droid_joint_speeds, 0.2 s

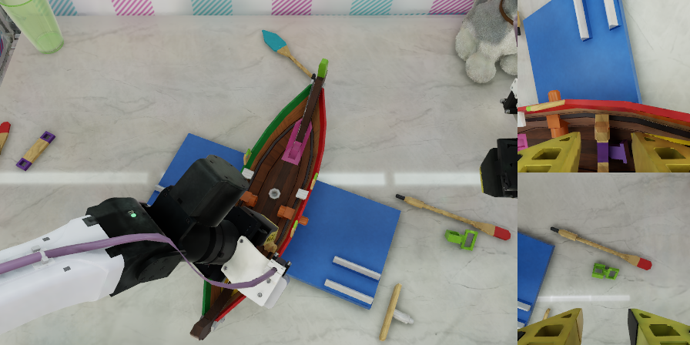R joints 0 78 72 -70 0 0, 272 -306 186, 23 0 -97, 0 -100 0, 29. L joints -48 83 48 -21 13 79, 211 17 99, 18 -55 -82, -71 51 -50, 33. Camera 12 2 714, 46 3 -89, 1 -100 -2

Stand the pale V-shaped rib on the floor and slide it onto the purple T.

[0.00, 0.00, 0.00, 0.00, 0.00, 0.00, 0.68, -0.04, 0.09, -0.01, 0.05, 0.00, -0.03, 0.64]
